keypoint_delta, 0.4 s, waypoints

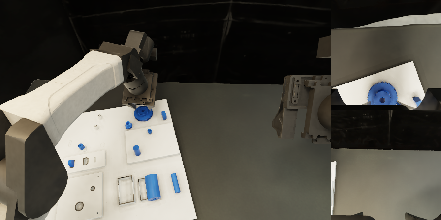R 238 322 196, 3 68 73, 100 0 -4, 73. L -90 488 374, 6 91 42, 99 0 -13, 45. Camera 539, -3 80 60, 100 3 0

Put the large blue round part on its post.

R500500500500500500500500500 L499517504504502497495502498
